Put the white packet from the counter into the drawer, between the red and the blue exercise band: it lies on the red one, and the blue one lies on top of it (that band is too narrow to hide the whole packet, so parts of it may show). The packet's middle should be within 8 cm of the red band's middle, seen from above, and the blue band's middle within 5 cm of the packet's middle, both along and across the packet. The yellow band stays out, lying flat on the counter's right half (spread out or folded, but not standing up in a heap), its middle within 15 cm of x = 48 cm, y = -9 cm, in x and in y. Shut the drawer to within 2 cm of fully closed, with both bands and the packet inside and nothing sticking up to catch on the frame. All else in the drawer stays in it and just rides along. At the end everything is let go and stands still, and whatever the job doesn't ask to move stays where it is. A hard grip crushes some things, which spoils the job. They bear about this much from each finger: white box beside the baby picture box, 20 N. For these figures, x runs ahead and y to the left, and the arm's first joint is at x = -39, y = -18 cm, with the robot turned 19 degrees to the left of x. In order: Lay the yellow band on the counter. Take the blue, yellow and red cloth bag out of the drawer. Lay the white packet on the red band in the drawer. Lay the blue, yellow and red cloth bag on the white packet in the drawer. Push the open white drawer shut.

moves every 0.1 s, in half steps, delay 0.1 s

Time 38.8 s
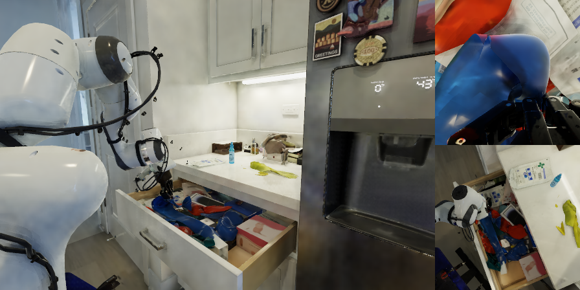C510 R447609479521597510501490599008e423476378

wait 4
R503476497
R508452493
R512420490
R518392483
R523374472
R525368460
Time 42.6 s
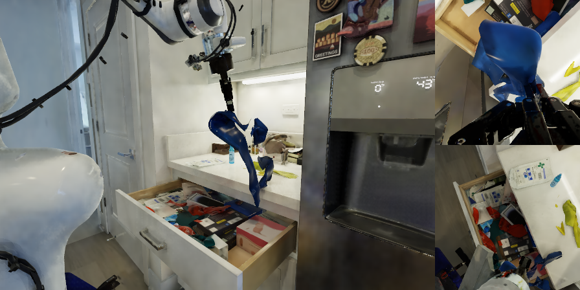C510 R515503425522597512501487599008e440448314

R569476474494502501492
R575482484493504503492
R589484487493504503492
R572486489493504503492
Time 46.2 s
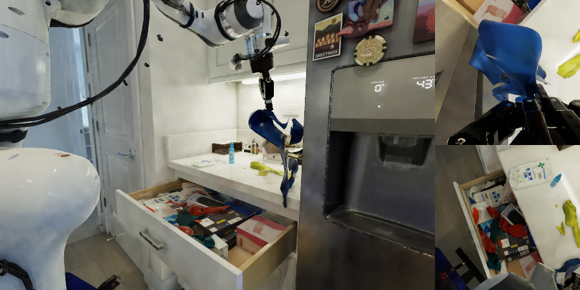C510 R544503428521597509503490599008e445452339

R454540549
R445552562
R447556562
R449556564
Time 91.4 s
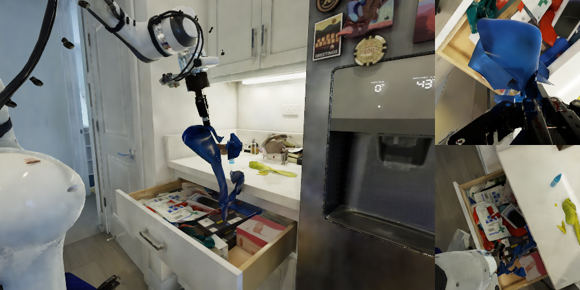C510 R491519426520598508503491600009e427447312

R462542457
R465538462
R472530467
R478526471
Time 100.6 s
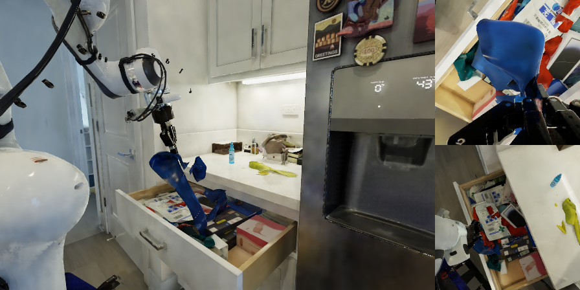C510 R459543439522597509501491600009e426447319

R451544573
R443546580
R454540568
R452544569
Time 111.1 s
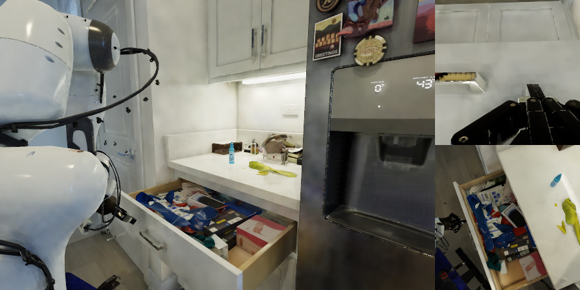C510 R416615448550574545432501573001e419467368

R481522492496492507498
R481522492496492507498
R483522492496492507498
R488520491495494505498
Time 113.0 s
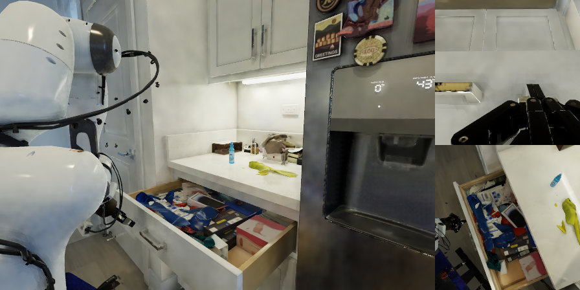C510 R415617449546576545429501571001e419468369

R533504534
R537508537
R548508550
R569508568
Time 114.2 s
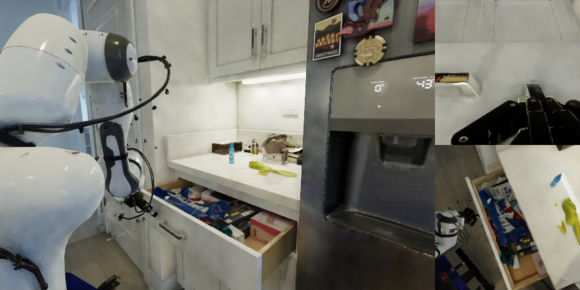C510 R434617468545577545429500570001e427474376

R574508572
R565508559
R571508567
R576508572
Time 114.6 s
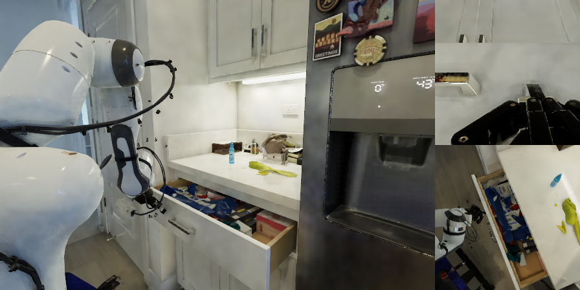C510 R441616476545577545428500570001e430477378

R564508561
R571508567
R576508572
R564508561
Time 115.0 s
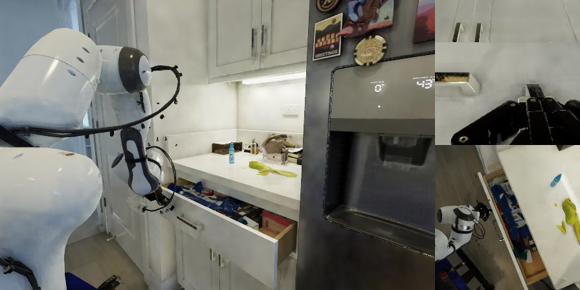C510 R449616483545577546428501570001e434481381

R571510567
R576510572
R566510562
R573510567
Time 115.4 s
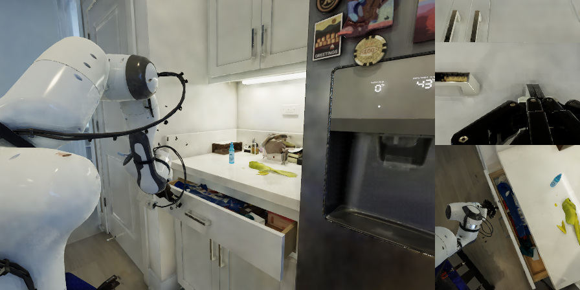C510 R457616491545577545428501570001e437485384

R576510572
R566510562
R566510562
R563512557
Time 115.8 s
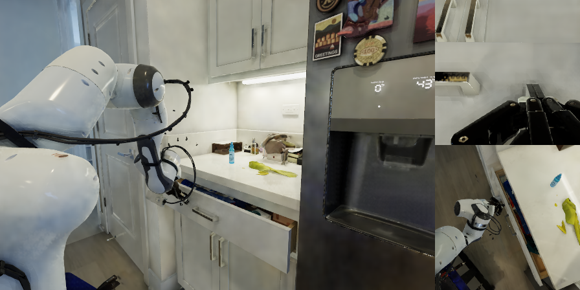C510 R464616498545577545428501570001e441490386

R560512554
R551512546
R546512541
R540512533
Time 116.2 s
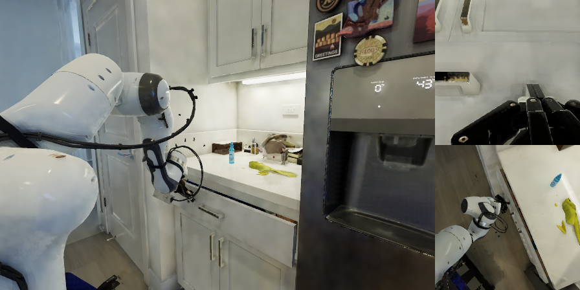C510 R470616504546576546428502569001e443494388

R534512530
R529512525
R528512523501504504498
R526512522501504504498
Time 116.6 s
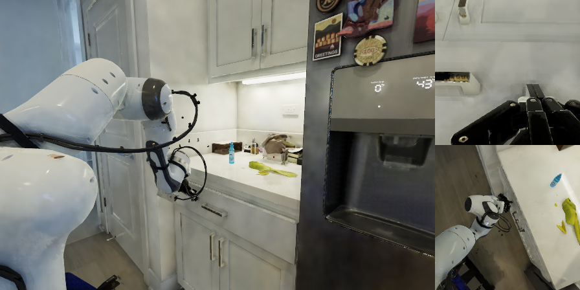C510 R473616507546576546428502569001e445496389

R528512523
R526512520
R523512517
R519512515
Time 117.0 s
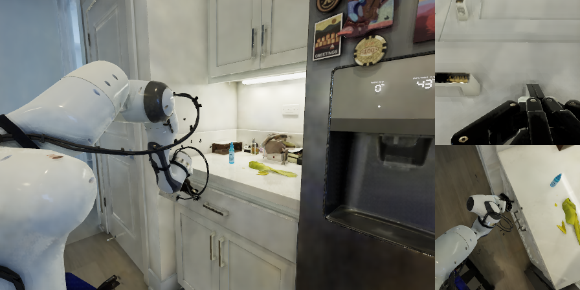C510 R475616509546576546428501569001e446498389

R516512512
R514510509
R513508507
R513506507
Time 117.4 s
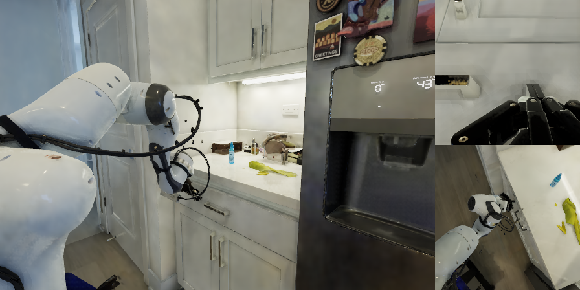C510 R475617509545577546428500570001e447499389

R511504505
R507504504
R506502501
hold
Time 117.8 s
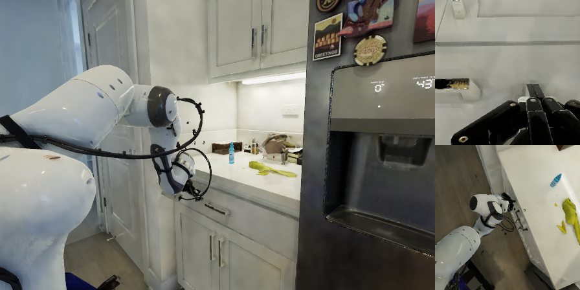C510 R477618510545577546429499570001e448500389

hold
hold
hold
hold
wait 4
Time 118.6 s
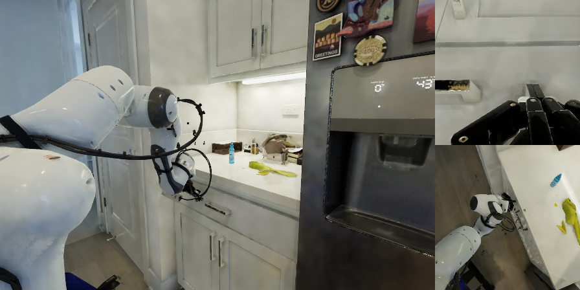C510 R477618510545577545429500571001e448501390

hold
R488492481
R473484465
R459474444
R445464424
R436448400495502505534
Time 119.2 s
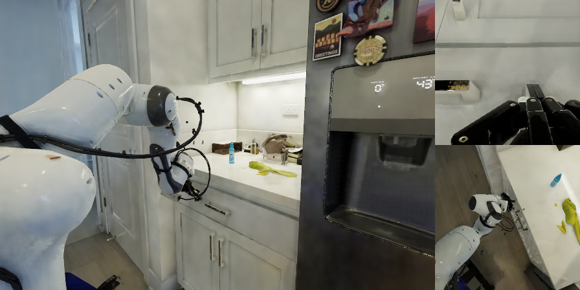C510 R474617509545577546429500570001e446497388

R432434381490504510534
R437420367487504513540
R437414357484504517540
R451436379485502511540
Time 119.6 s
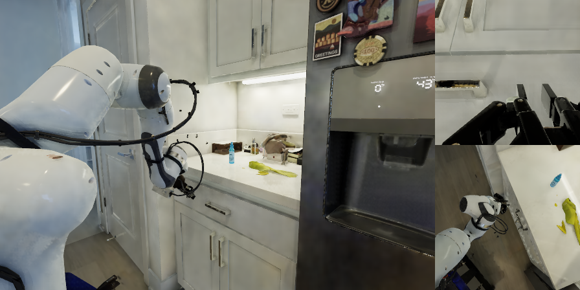C510 R466608498542580543429499571033e444486383

R460450393486500509540
R466464404488500510540
R472480424490500508536
R476488441493500505526
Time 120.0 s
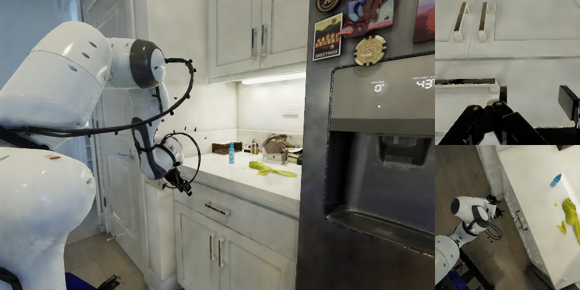C510 R463601489539584539430500571070e443476376

R481494455495500503517
R482498461497498503508
R483498466
R485496468
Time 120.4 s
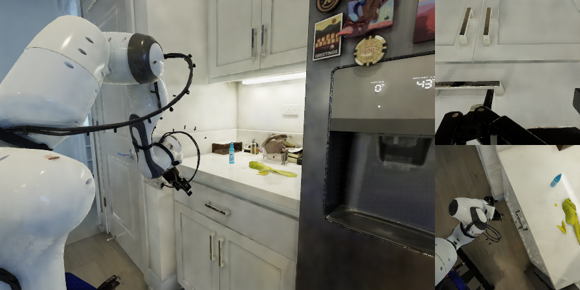C510 R462601487539584538430501571087e443474374

R486496472
R488496481
R492498488
R495500497
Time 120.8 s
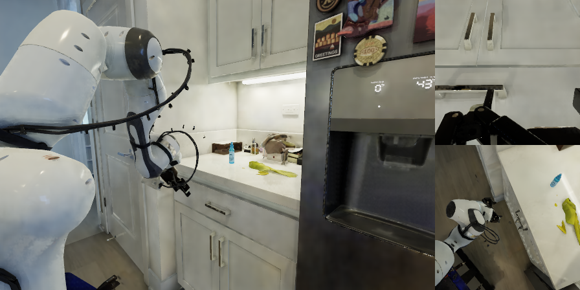C510 R461600483539585537429501571087e443472372

R498502502
R499504506
R501504506
R501504506
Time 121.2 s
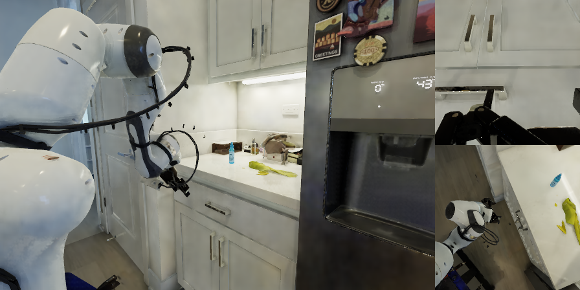C510 R460600483538585537429501570087e443471372

R501504506
R501504506
R501504506
R501504506
R501504506
R501504506
R501504506
R501502506
R501502506
R501500506
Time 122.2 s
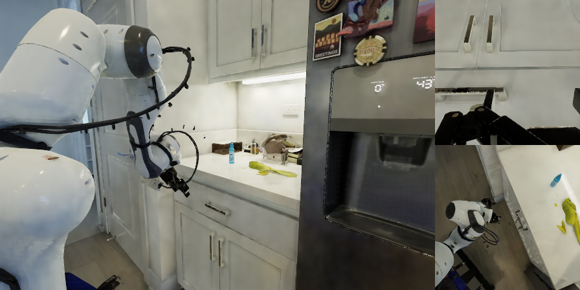C510 R460600483537585537429500571087e443472372

R501500504
hold
hold
hold
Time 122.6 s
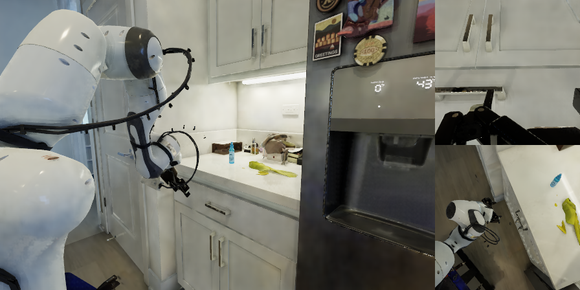C510 R461600484537585537429500571087e443472372

hold
hold
hold
hold
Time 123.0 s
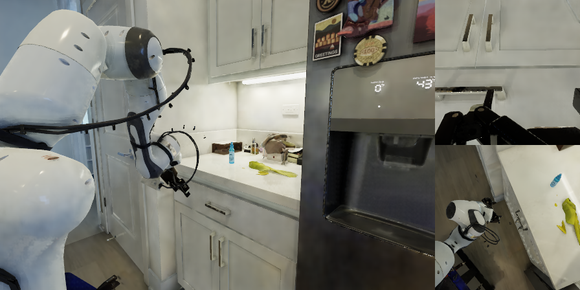C510 R461600484537585537429500571087e443472372

done
